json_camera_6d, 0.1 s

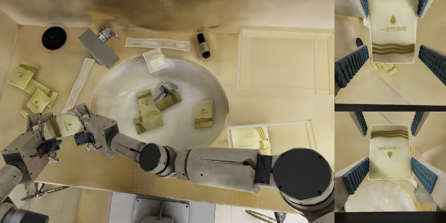R -254 31 684, -73 -19 66, -13 -91 -40, 66. L -308 44 675, 0 -39 92, 14 91 39, 75. Camera 743, -9 -23 -97
{"right": {"position": [-0.254, 0.031, 0.684], "rotation": [-0.676, 0.380, -0.632, -0.132, -0.906, -0.402], "gripper": 0.066}, "left": {"position": [-0.308, 0.044, 0.675], "rotation": [0.990, -0.129, -0.052, 0.139, 0.911, 0.388], "gripper": 0.075}}

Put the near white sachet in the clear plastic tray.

{"right": {"position": [-0.224, 0.029, 0.683], "rotation": [-0.684, 0.363, -0.633, -0.127, -0.914, -0.386], "gripper": 0.052}, "left": {"position": [-0.315, 0.043, 0.662], "rotation": [0.983, -0.174, -0.059, 0.184, 0.915, 0.358], "gripper": 0.076}}
